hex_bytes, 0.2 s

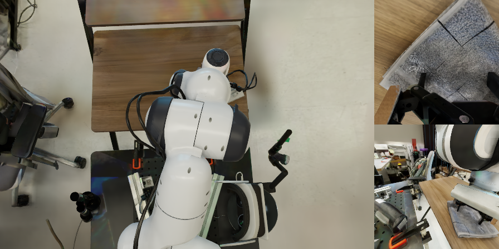R 81 1280 452, 0 100 0, -90 0 -43, 88. Camera 1297, -1 97 25, 100 1 0

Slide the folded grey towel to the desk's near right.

8277ED78A800800800002
